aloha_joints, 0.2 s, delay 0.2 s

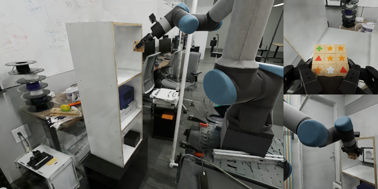R joints -227 -90 125 -145 -40 -56, 554 -123 181, 71 36 -61, 36 -92 -13, 57. Camera 162 617 269, 41 -81 -41, -89 -45 0
[-3.963, -1.578, 2.186, -2.523, -0.705, -0.974, 0.67]

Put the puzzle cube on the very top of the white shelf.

[-4.002, -1.662, 2.210, -2.497, -0.699, -0.914, 0.20]
